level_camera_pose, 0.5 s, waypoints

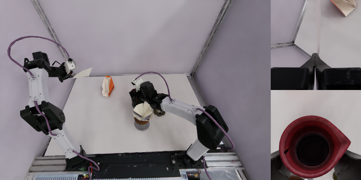R 3 649 487, -52 53 67, 78 -1 62, 70. L -421 520 568, 42 64 65, 43 49 -76, 0. Camera 808, -1 76 65, 100 1 0
R501662372448553567578499562070 L395630392542564565543549424000

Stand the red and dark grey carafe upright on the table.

R485650366445538574581500559048
